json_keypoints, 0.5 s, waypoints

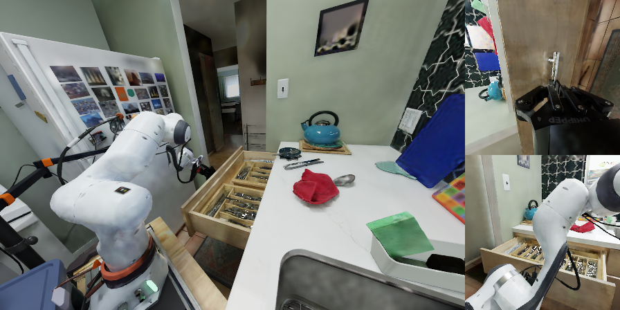R 543 238 -146, 31 -84 -43, -15 41 -90, 12. Camera 42 -438 396, 64 65 -41, 68 -73 -10
{"arm": {"points": [505.1, 339.3, -93.4, 545.2, 231.4, -131.0, 540.4, 244.6, -160.2]}}

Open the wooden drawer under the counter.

{"arm": {"points": [501.5, 368.7, -92.3, 538.1, 261.6, -133.9, 534.6, 271.2, -155.1]}}
